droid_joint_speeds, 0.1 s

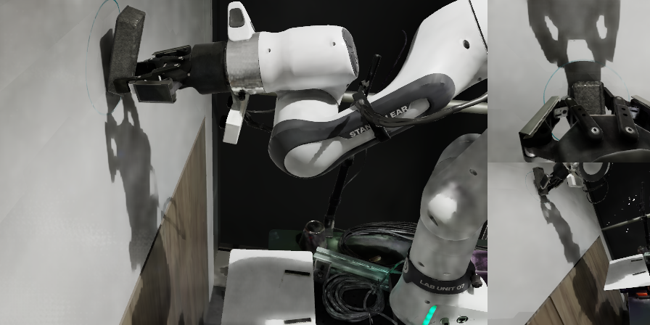R joints -25 -31 31 -151 5 201 11, 569 63 608, 98 -4 -18, 4 100 0, 50. Camera 311 770 976, 9 -80 -59, -99 -11 0

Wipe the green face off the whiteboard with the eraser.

[0.47, -0.08, -0.53, 0.42, -0.13, -1.01, -0.12, 0.89]
